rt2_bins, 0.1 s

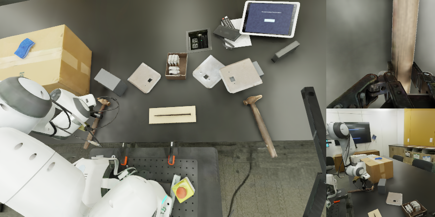R 382 381 22, 0 0 -100, 31 95 0, 30. Camera 147 -203 954, 28 20 -94, 3 -98 -20

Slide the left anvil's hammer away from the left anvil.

0 128 128 128 128 128 128 254
